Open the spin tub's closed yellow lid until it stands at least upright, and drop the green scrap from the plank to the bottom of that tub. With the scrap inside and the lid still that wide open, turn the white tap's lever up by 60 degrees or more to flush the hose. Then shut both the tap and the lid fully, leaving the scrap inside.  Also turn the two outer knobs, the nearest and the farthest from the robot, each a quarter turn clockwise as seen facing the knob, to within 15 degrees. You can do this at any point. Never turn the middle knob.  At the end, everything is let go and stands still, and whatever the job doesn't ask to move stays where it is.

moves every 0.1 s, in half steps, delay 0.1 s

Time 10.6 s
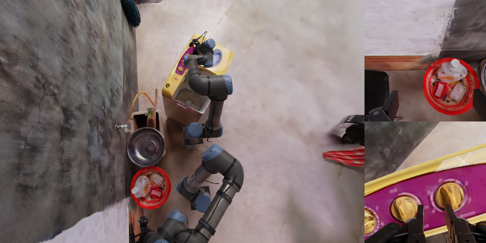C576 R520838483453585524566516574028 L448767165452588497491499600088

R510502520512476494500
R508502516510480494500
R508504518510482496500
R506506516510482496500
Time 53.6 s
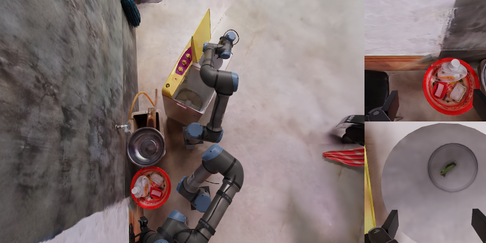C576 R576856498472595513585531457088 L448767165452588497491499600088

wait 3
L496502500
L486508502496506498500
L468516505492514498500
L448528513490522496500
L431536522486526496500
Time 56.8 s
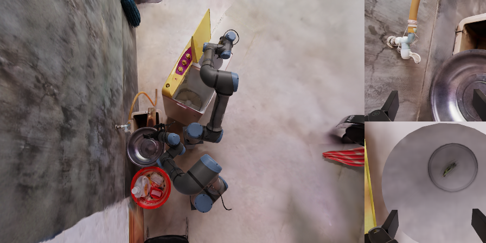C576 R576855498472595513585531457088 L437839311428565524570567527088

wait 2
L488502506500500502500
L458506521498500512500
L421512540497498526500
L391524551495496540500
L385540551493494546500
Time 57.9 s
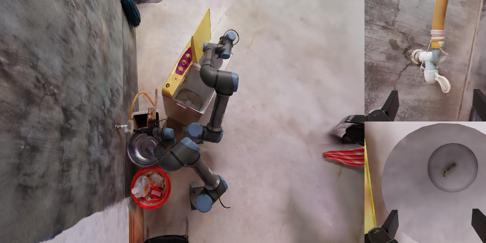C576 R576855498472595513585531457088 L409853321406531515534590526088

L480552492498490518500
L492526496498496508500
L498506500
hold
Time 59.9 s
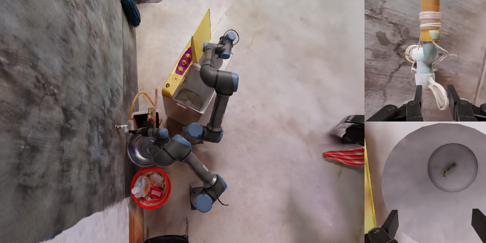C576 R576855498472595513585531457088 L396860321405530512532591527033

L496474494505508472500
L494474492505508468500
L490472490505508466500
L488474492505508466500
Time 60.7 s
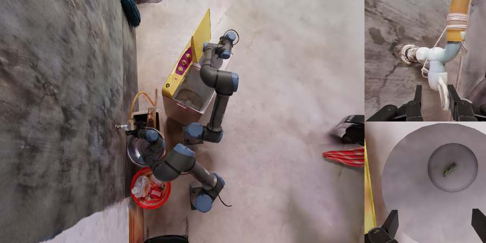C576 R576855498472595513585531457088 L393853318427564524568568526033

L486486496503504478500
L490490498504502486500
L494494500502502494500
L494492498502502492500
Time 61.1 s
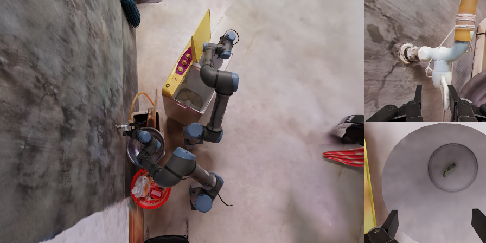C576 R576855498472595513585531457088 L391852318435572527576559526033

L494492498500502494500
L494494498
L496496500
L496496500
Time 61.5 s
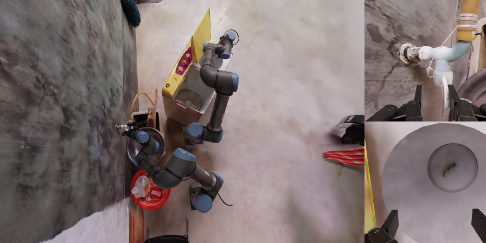C576 R576855498472595513585531457088 L391851318438573527578557525033

L498496500
L498496500
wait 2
L506504502
L514508506
L520514508500500502500
L522518507500500502500
L522522505500498504500
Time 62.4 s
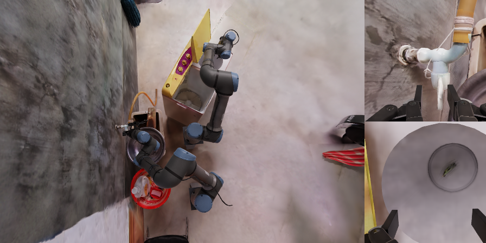C576 R576855498472595513585531457088 L393852319437572527577558525033

L522522505
L522522505498496514500
L520520506495494524500
L518524506495492532500
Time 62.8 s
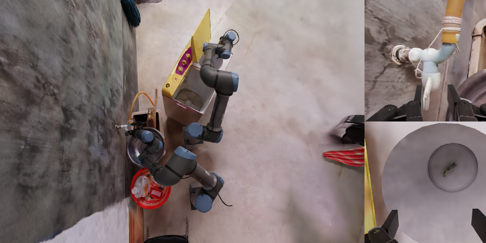C576 R576855498472595513585531457088 L396854320430567525571565527033

L516524506495492530500
L514522506497494524500
L512520504495494522500
L506518504496496520500
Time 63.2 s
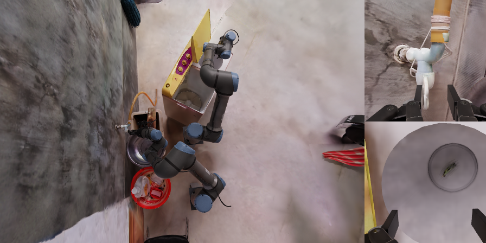C576 R576855498472595513585531457088 L398857320418554520558577528033

L506520504496496520500
L506520504496496518500
L506514504496498510500
L504512504498498508500
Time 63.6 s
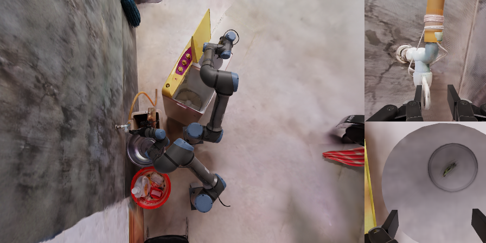C576 R576855498472595513585531457088 L398859321412545517548584528033

L504512504498498508500
L502514504498496512500
L504516502498498512500
L502514502498498510500
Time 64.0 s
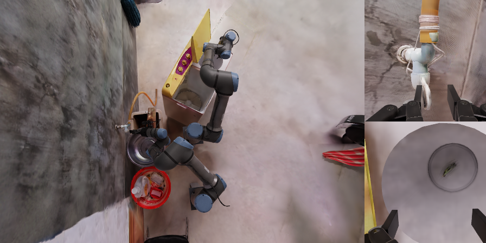C576 R576855498472595513585531457088 L398860321409539515542586528033

L504512502498498510500
L502510502498498508500
L504512502498498506500
L502512502498498506500
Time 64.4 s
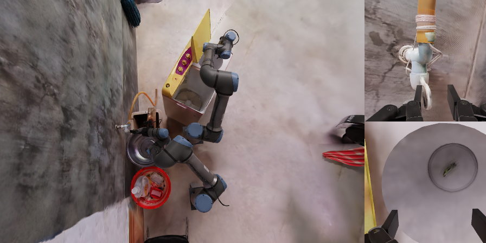C576 R576855498472595513585531457088 L399861322407534514536589528033

L502512502498498506500
L502510502498500506500
L502510502498500506500
L502510502498498506500
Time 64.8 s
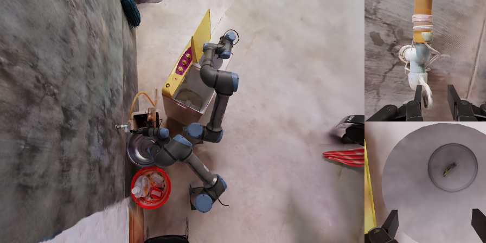C576 R576855498472595513585531457088 L398862322405530513532591527033

L502512502498498506500
L502512502498498506500
L502512502498500506500
L502510502498498506500
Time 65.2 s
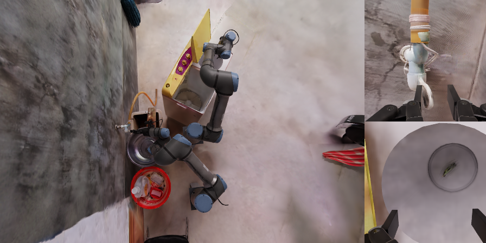C576 R576855498472595513585531457088 L398863322404526511528592527033

L502510500
L502508500
L502506500
L502506500
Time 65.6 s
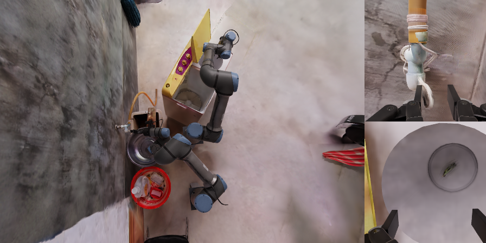C576 R576855498472595513585531457088 L398864322404524510526593527033

L502506500
L502506500
hold
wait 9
L508498500500500500540
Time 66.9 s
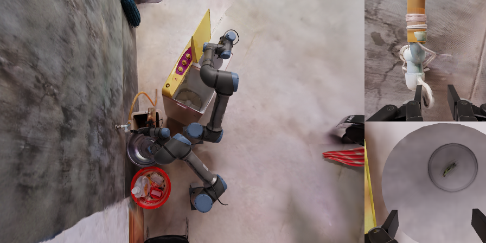C576 R576855498472595513585531457088 L398864322404524510526593527033

L512494500500500500540
L520486498500500500540
L522474497500500500540
L526472497500500500532
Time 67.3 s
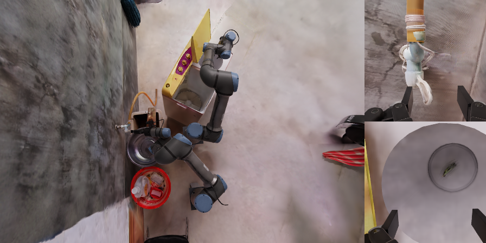C576 R576855498472595513585531457088 L401863322404525510527593526068

L526472497502500500520
L524474497502500502508
L524472497
L524472497
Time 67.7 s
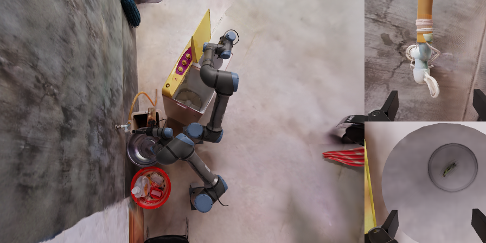C576 R576855498472595513585531457088 L406859321404524511526593527088

L522474497
L514482498
L506490500
L500496500
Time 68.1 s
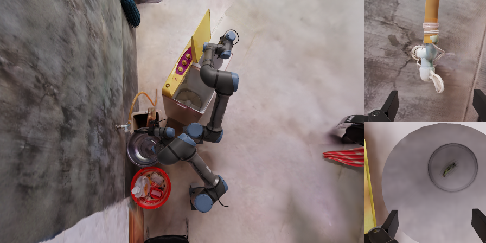C576 R576855498472595513585531457088 L409856321404524511526593527088

L500496500
L500496500
L500496500
hold
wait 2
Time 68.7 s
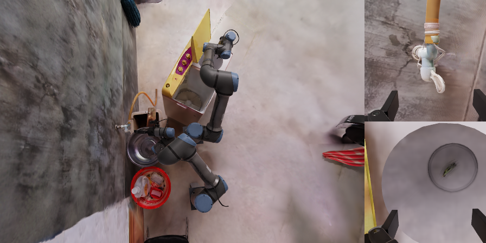C576 R576855498472595513585531457088 L409856321404524511526593527088

hold
R494482504
R478432509500500498500
R454360511498500494500
R430292506496500492500
R416250488496500492500
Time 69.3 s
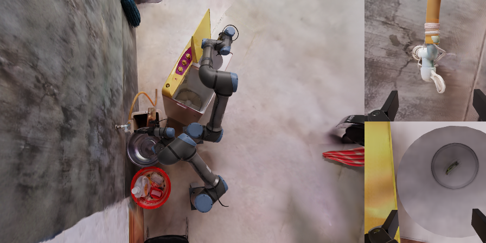C576 R569835499475596512585528456088 L409856321404524511526593527088

R407232464496500492500
R410238438498500492500
R420262426498500492500
R440312425498502494500
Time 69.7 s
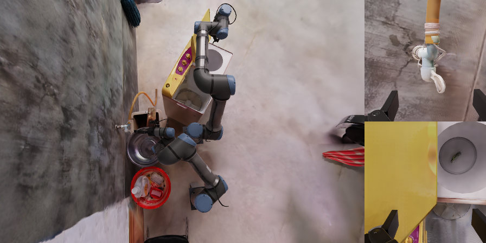C576 R553788490479597510587523456088 L409856321403524511526593527088

R461380447
R483446472
R496486494
hold
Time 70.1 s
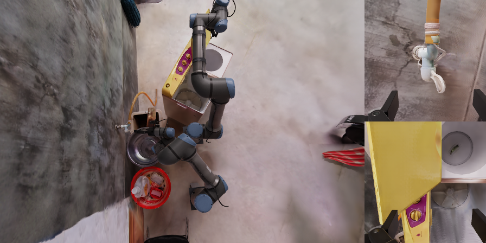C576 R548773483481598509587521455088 L409856321403524511526593527088

hold
hold
hold
R490502506500500498460
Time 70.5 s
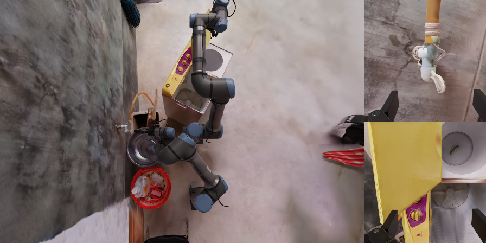C576 R548773484481598509587521455088 L409856321403524511526593527088

R478500511500500496460
R468500515500500496460
R470500517498500498460
R470502517498500498474
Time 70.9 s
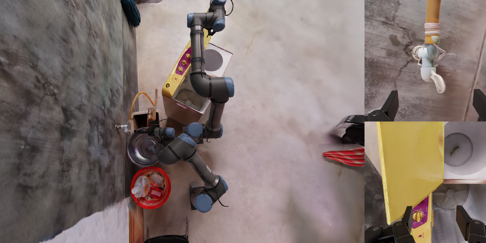C576 R544773486483598509587520455045 L409856321404524511526593527088

R470502517498500498485
R468502515
R476500513
R476500513500500498500
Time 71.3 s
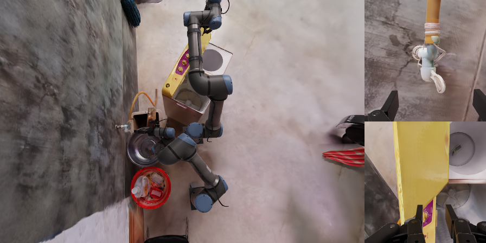C576 R539773488483598508587519455030 L409856321404524511526593527088

R476502513
R470502515498500498500
R470502515
R470500517498500498500
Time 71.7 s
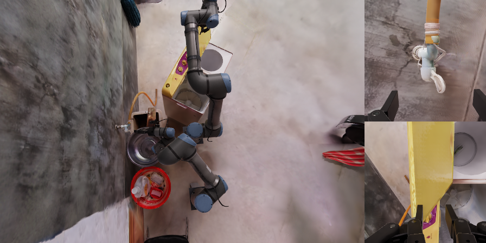C576 R534773491484598508587517455030 L409856321404524511526593527088

R470502517
R470500517498500496500
R476502513
R480506510
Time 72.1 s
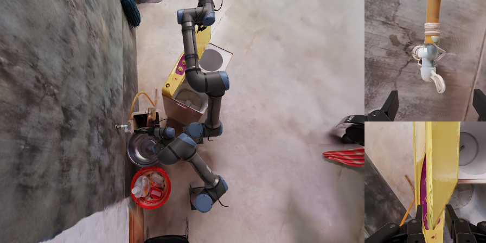C576 R529772493486599507588515455030 L409856321404524511526593527088

R484512508498500498500
R488518506
R494524502
R500528500
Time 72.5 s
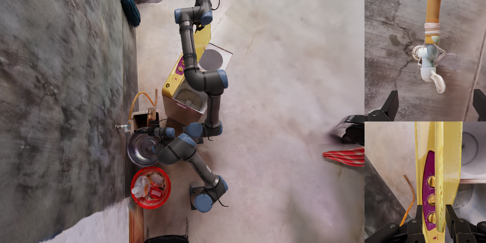C576 R527775494487599506588514454030 L409856321404524511526593527088

R502526498
R506524496
R510522494
R518512492504500504500
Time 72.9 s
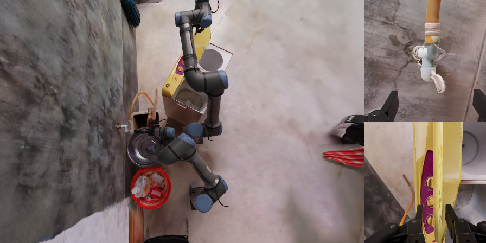C576 R528780494487599506588514454030 L409856321404524511526593527088

R524508487504498506500
R518502490504498506500
R518500490
R522500487502500504500
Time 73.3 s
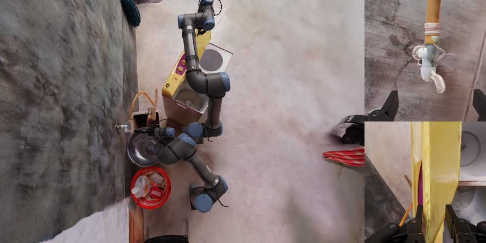C576 R531781492484598508588517455030 L409856321404524511526593527088

R530500483502500506500
R530500483504500508500
R530500485504500508500
R530500485504500508500
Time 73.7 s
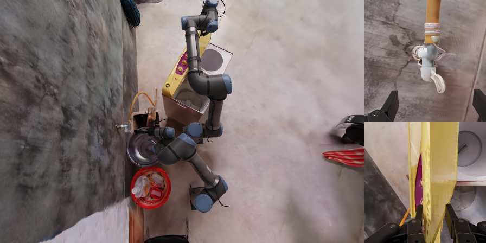C576 R536782490481598510587522456030 L409856321404524511526593527088

R530500485504500506500
R524500485502500506500
R526502485502500506500
R526502487502500506500
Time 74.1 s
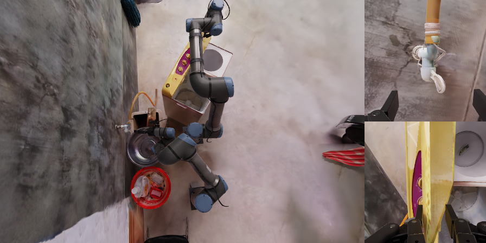C576 R541782487477597511586526456030 L409856321404524511526593527088

R530504485504500506500
R528504485504500506500
R528506483504500506500
R528506483504500506500
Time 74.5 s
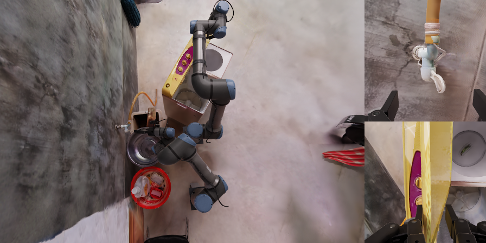C576 R546783485473595513585530456030 L409856321404524511526593527088

R530504483504500508500
R526504487502500506500
R524506487502500506500
R524508487504500506500
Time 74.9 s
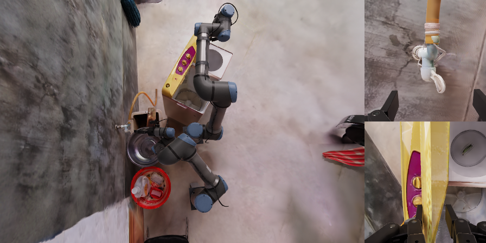C576 R551784482470594515584533457030 L409856321404524511526593527088

R528510485504500508500
R528508485504500506500
R528510485504500506500
R528510483504500506500
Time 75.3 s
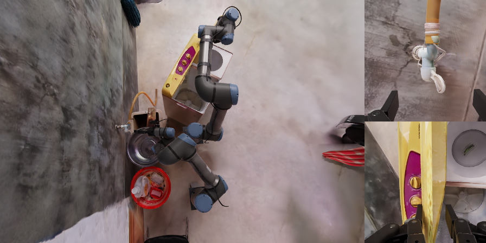C576 R556786480466593517582538458030 L409856321404524511526593527088

R528510485504500508500
R522506487502500506500
R522508487502500506500
R522510487502500506500
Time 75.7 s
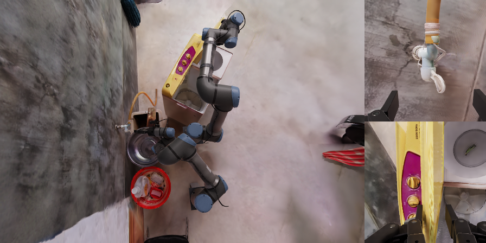C576 R560788478463591519581542458030 L409856321404524511526593527088

R526514485504500506500
R526514487504500506500
R526514485504500506500
R526514485504500508500
